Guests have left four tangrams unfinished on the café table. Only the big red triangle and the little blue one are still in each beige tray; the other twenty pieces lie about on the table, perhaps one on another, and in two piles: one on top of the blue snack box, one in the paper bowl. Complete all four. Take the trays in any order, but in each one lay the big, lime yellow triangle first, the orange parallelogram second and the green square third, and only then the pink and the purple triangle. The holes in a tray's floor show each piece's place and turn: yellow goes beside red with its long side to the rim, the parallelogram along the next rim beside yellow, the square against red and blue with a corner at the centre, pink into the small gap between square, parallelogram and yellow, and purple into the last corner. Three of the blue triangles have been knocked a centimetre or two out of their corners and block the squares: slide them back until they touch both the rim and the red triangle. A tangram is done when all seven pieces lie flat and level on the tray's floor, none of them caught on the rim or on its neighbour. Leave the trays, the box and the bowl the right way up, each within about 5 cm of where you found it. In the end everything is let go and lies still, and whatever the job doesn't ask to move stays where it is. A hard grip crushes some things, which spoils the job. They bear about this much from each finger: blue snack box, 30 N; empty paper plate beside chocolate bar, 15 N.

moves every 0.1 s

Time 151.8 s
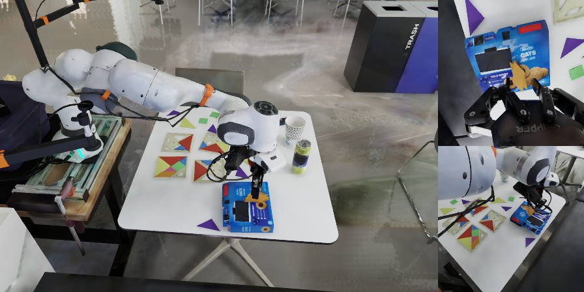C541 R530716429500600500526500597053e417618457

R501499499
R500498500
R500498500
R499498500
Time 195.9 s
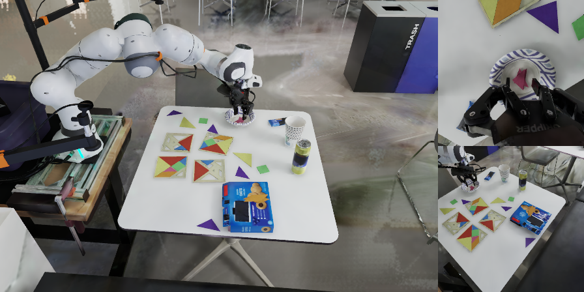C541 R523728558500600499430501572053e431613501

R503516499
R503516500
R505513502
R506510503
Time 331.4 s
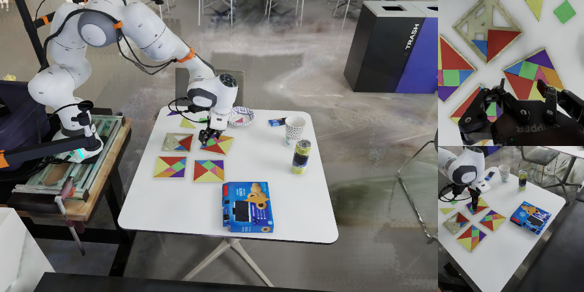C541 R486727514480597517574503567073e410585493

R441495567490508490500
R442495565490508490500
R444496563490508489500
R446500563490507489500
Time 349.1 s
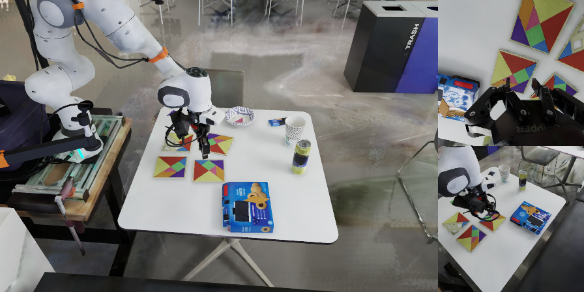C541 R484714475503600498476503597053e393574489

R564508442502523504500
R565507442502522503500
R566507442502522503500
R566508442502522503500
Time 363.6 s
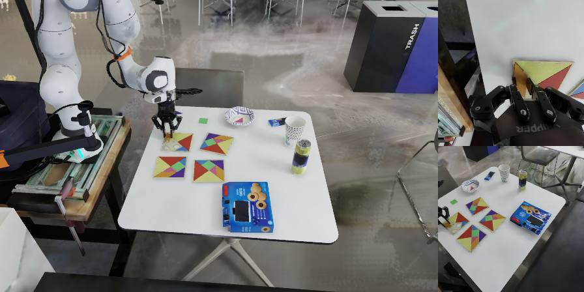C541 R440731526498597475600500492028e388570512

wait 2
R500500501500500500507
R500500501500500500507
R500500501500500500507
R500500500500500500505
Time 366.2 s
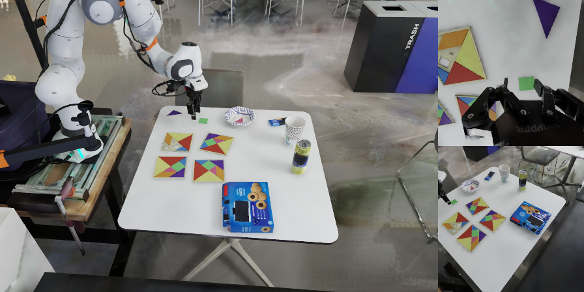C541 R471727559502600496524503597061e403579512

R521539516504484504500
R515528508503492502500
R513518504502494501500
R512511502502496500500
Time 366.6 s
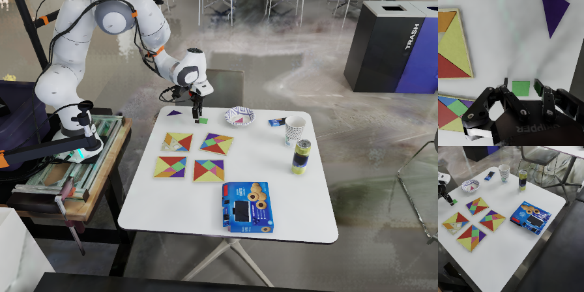C541 R473733562500600498515502599061e411584512

R511507500502498500500
R510507500
R509507500
R508507500
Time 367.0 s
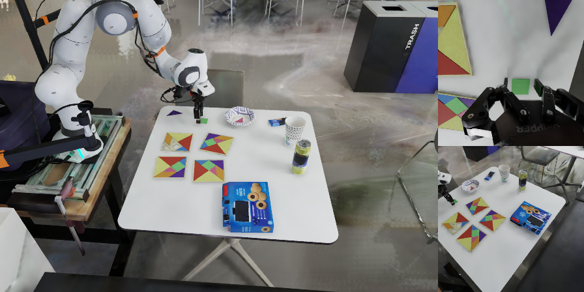C541 R475734561500600499513502599061e411585511

R506506500
R504505501
R501502502
hold
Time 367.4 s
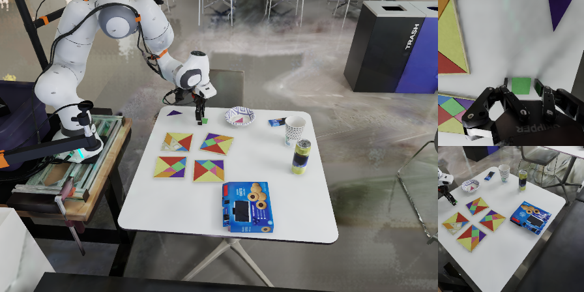C541 R476736561499600500513500599061e413587511

R499498501
R499498500
R499498500
R499498500
R499498500
R499498500
R499498500
R499498499
R499498499500500500478
R499498499500500500478
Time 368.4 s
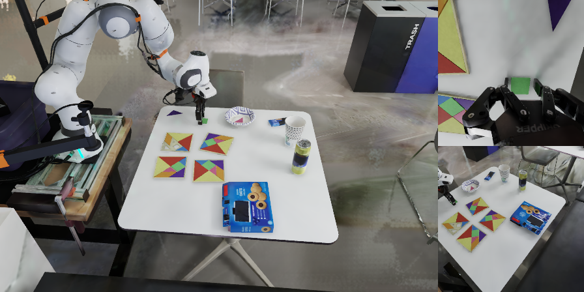C541 R476735562500600500513500599054e413587511

R499498499500500500480
R498499499500500500489
R497501499
R497501499
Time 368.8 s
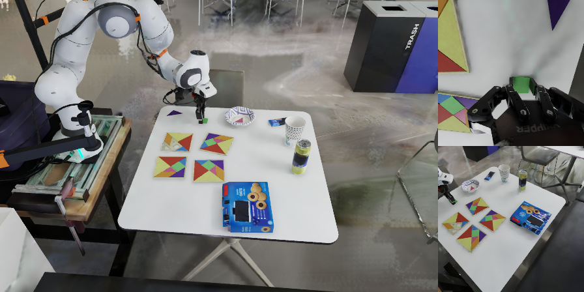C541 R477735562500600500513500599041e413587511

R497501499
R498501499
R498500499
R498500499
hold
R499494500
R501487500
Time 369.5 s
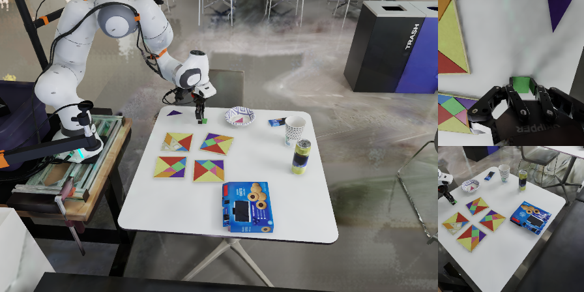C541 R476735562500600500513500599041e412586510

R496475491499495502500
R490464480497491503500
R479464460495483507500
R470468445493477509500
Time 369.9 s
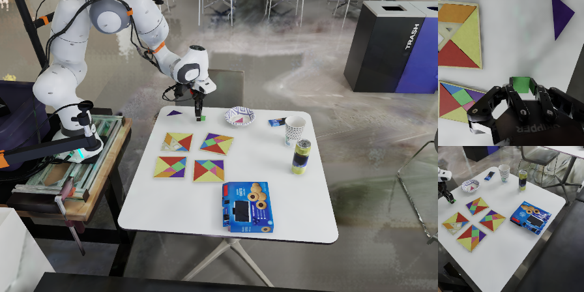C541 R473728556497600497501503600041e407581508

R463479435493473511500
R459487432494471512500
R458492433495470513500
R458493435496470514500
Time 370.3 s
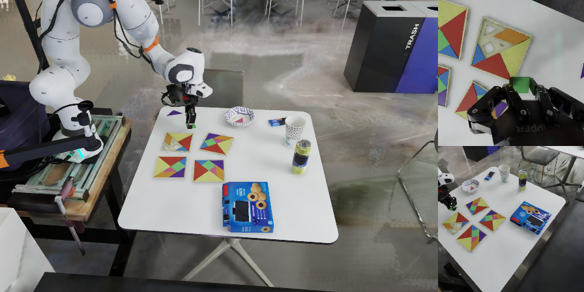C541 R462725535487598488471507595041e399575503

R460495437497470515500
R461497437498470515500
R467504447499474513500
R473510455499478511500
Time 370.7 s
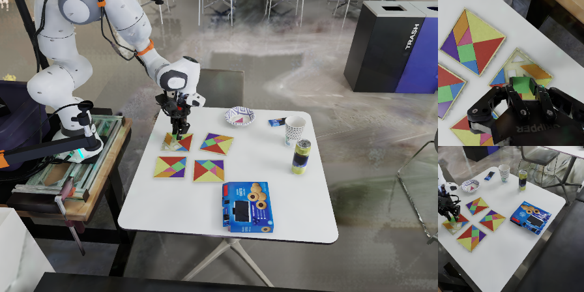C541 R449726517476595482445502583041e395573500

R485513471499485506500
R494514484499491504500
R502510494500494502500
R507507499501496501500
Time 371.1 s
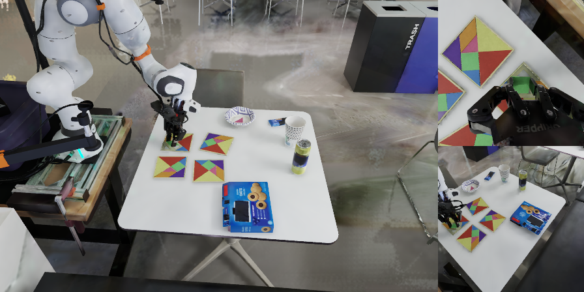C541 R444730512474594478437501578041e395573498

R509505501501497500500
R510503500
R511502500
R511502500
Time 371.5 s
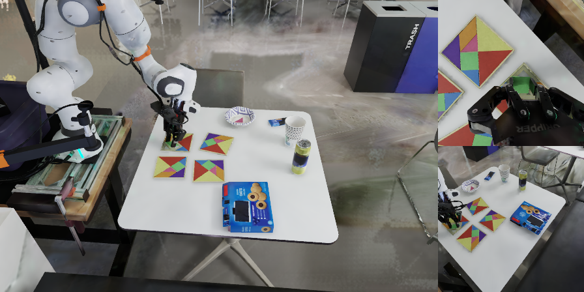C541 R444730511474594478436500577041e396574498

R511502501
R509502502
R506502502
R503502502
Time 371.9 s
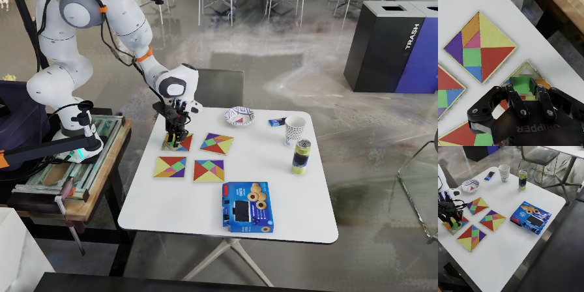C541 R447730511474594478435500576041e397575497

hold
hold
hold
hold
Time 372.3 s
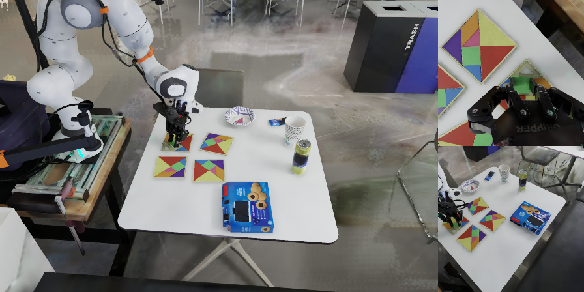C541 R447731512474594478435500576041e398575497

hold
R499498499
R499498499
R499498499
R499498499
R499498499
R500500500
R500501501
R501502501
R501502500
R503502500
R504502500
R506503500
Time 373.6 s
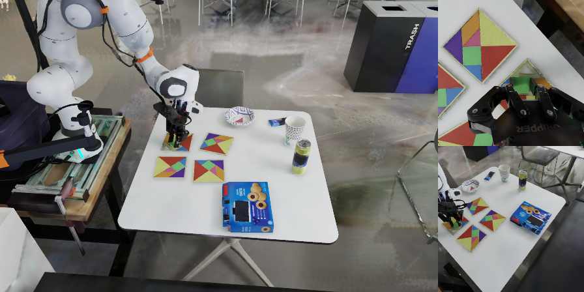C541 R447731512474594478435500576041e398575497

R506503501
R506503501
R505504502
R504504502
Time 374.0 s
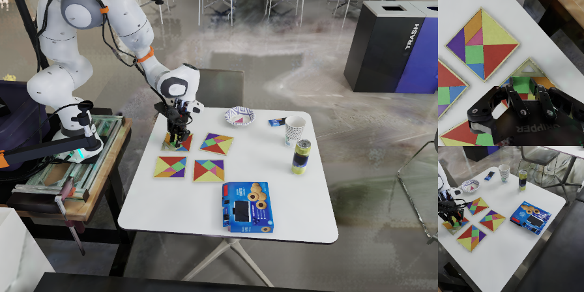C541 R449730511475594478435501576041e398575497

R502505502
R501505502
R501505502
R501504502
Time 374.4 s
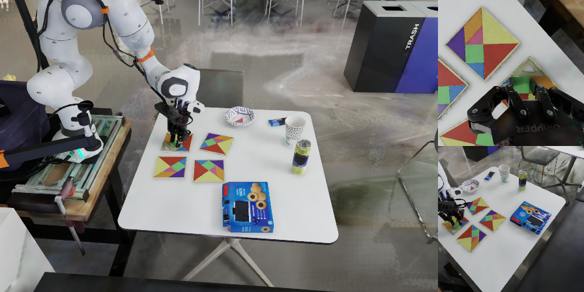C541 R449731512475594478435500576041e398575497

R501504501
R500503501
hold
hold
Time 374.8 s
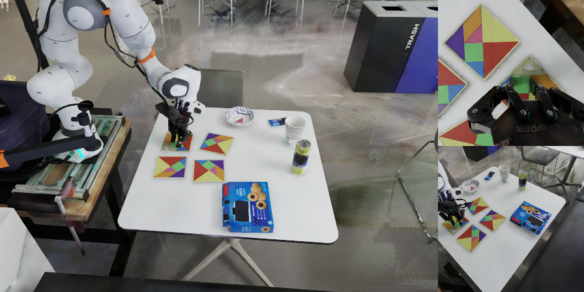C541 R449731512475594478435500576041e399576497

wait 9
R498501500
R498501500
R498501500
R498501500
hold
hold
hold
hold
hold
hold
hold
R499501500500500501507
R499500500500500500507
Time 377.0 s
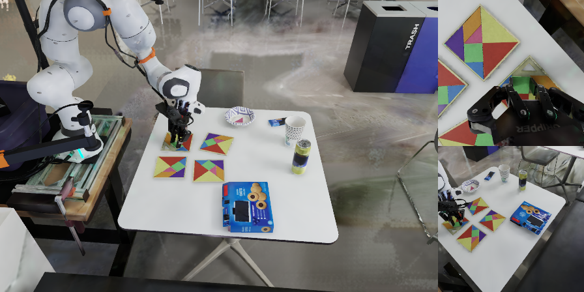C541 R449732512474594478435500576042e400576497

R499500500500499500507
R503498500500499499505
R506495499
R506494499
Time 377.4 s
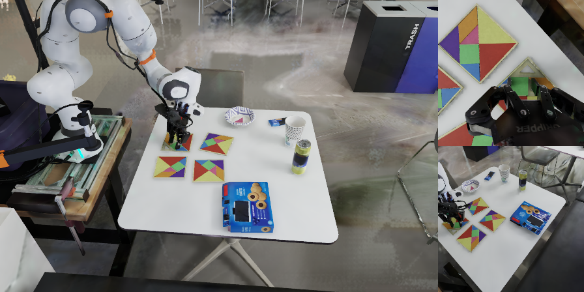C541 R447733512473594478435499576048e401577496

R506494499
R505494499
R504495499
R502496500
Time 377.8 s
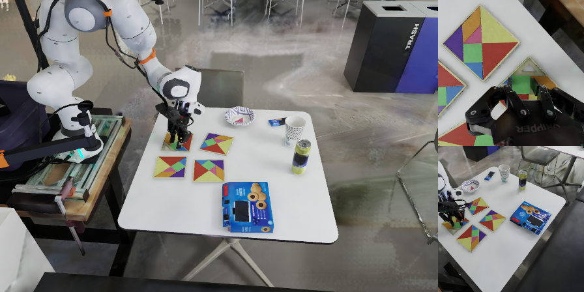C541 R449732512474594478435500576048e400576496

R501498500
R500492501500500500505
R501485502500500500505
R513474511502500499500
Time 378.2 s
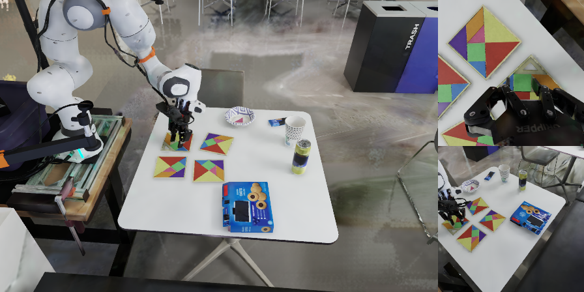C541 R451730512476594477435502576053e399575497

R523465518503500499500
R539466528504500498500
R552470535505500497500
R560482541507501497500
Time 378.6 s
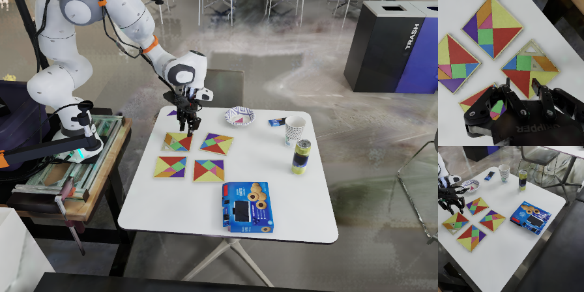C541 R463720519483596479434504575053e396574500

R564493546508501497500
R567503549509501498500
R568510550509502499500
R570513549508503499500
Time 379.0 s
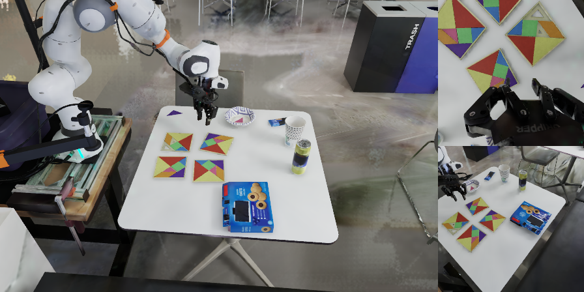C541 R483716533491599487433504574053e404579500

R572515547508503498500
R574517545507503498500
R575519543506502498500
R574526542506502498500
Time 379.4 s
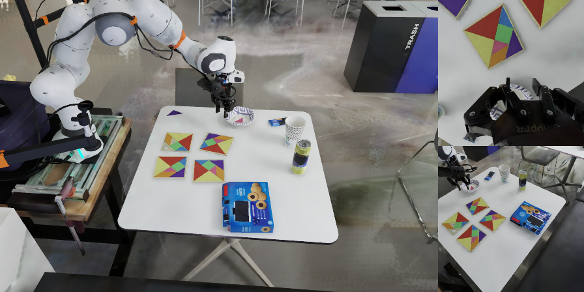C541 R504716548497600494433502575053e416590502

R574534541506503497500
R560546532504503499500
R546556523503503500500
R529554512501503501500
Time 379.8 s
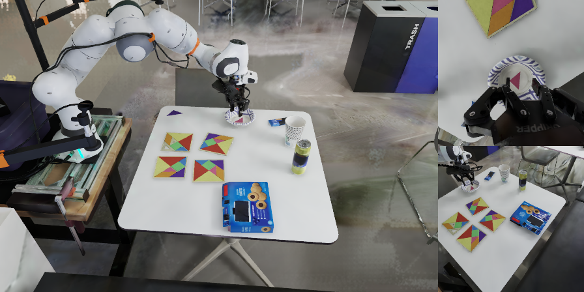C541 R519724558501600499434501575053e426603506

R518547504501503502500
R512532500500502501500
R509520498500501501500
R507513497
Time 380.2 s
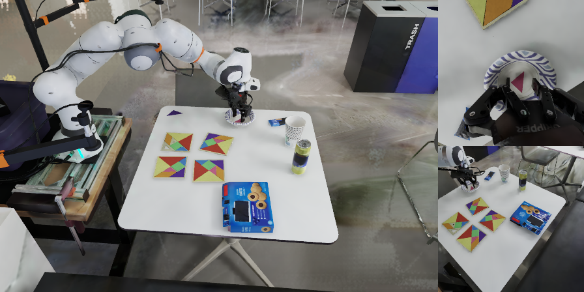C541 R522731559500600500434500575053e430610507

R505510497
R503511497
R502512497
R501512497
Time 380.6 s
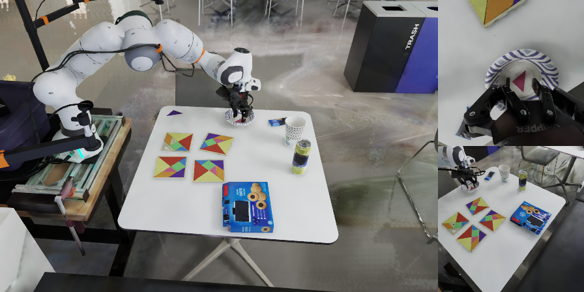C541 R523732559500600500434501575053e430611507

R501509498
R501505499
hold
R500498500
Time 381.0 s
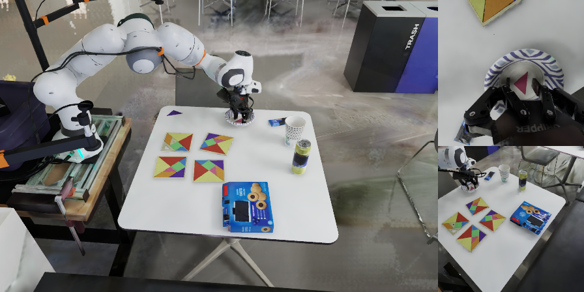C541 R523735559500600500435500576053e431613507

R499497499
R498498499
R498498499
R498498499
R498498499
R498498499
R498498499
R498498499
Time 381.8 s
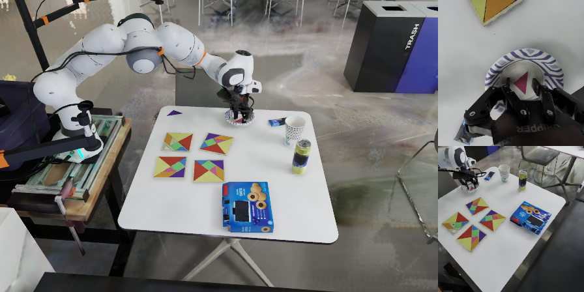C541 R523734559500600499434500576053e431613508

R498498499500500500473
R498498499500500500473
R498499499500500500476
R498500499500500500485
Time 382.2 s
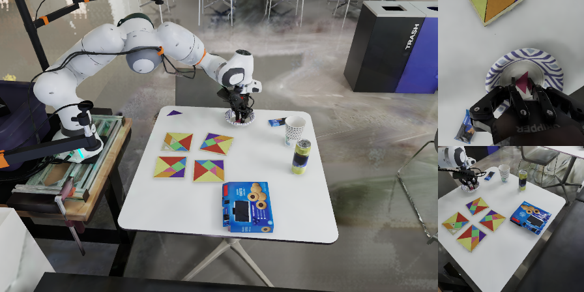C541 R524734559500600499434500576030e431613508

R498500500500500500494
R498500500
R498500500
hold
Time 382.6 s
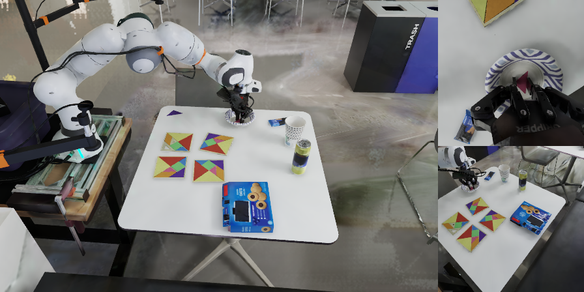C541 R523734559500600499434500575028e431613508

hold
hold
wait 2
R501493500
R502486500
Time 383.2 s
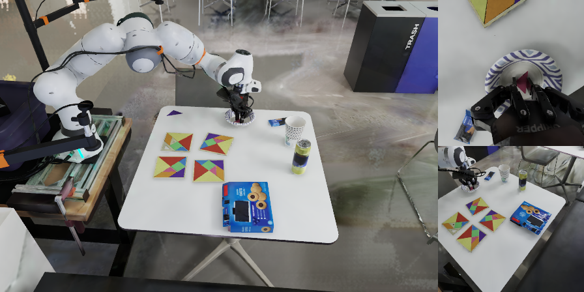C541 R523733559500600499434501575028e430612507

R491474494499497500500
R478463488498493501500
R456463478495488502500
R439467469493484503500
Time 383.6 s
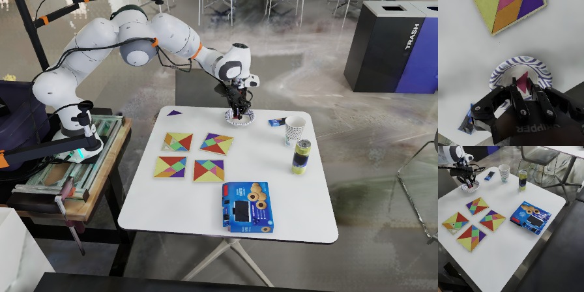C541 R519725555500600497429502571028e426604505

R426477463492481503500
R421485459491479503500
R420491459491478502500
R422494460492478502500
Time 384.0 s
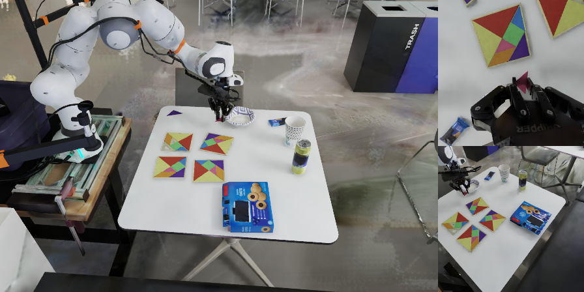C541 R497722543496599486417504555028e415589501

R423494462492477502500
R425493463493477502500
R427492464493477502500
R429492464493477502500
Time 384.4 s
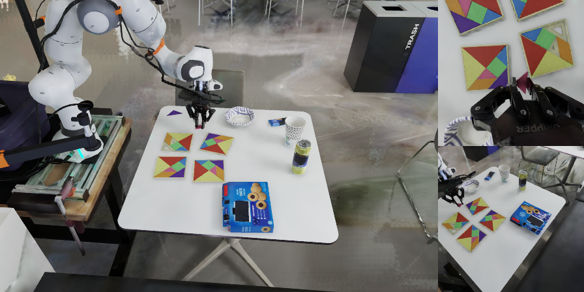C541 R473722530494597477407503536028e403578501

R431496465493478502500
R433500465493478502500
R445509472494481502500
R456516479496483501500
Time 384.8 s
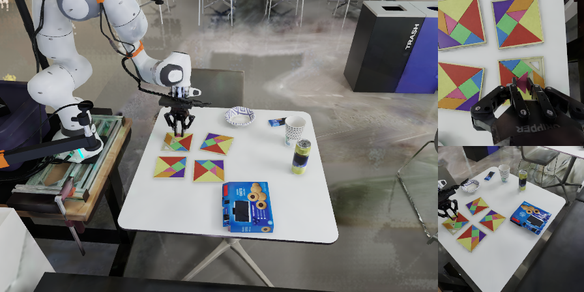C541 R452725518494594467401500517028e392571503

R478518492499488500500
R494518501501493499500
R507511507502496498500
R512508511503497498500
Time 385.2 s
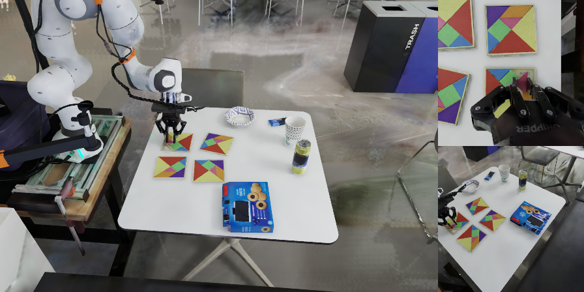C541 R445729513495593464400498509028e391571502

R513505514504498498500
R513504514504499498500
R514503514503499498500
R513503514503499498500
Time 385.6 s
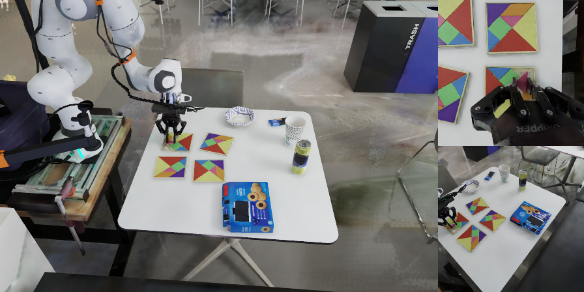C541 R445729514496594465400499508028e392572502

R512503512503499498500
R510502509
R506502506
R503501503
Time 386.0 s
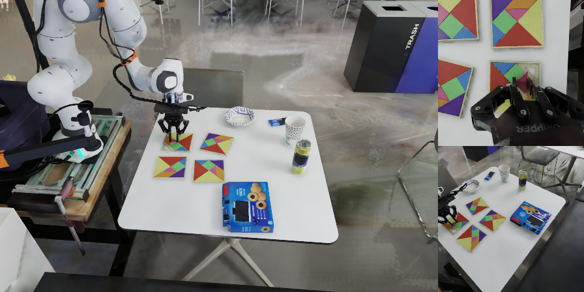C541 R448730517497595467400500508028e394572501

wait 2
R499498499
R499498498
R499498498
R499498498
R499498498
R499498498
R499498498
R499498498
R499499499498500500500
R499501499
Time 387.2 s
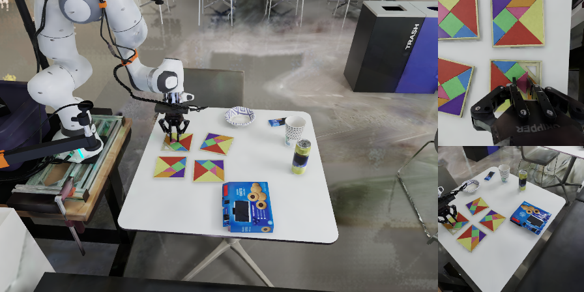C541 R448730517497595468400500508028e394573501

R498502500
R498502501
R497502503
R497503505
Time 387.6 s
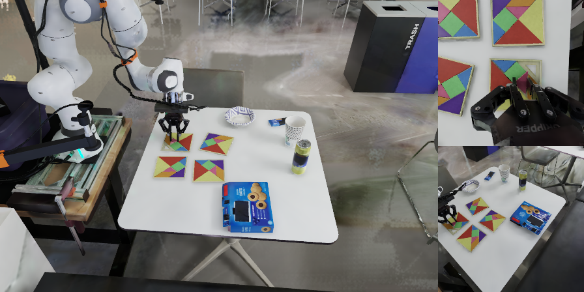C541 R448730518498594467400501508028e394573502

R496503506
R496503507
R496503507
R496503507
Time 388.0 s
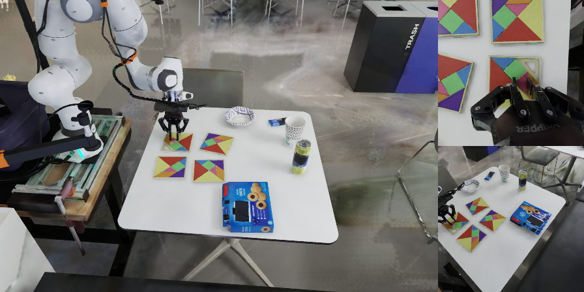C541 R448730520498594467400501507028e394573502

R497503505
R497503504
R497503503
R497503502
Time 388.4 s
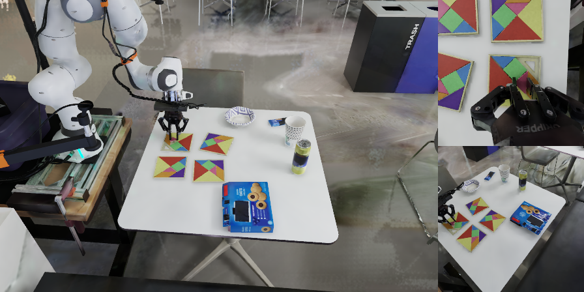C541 R448730520499594467400501507028e394573503

R497503502
R498504503
R499503503
R501503502
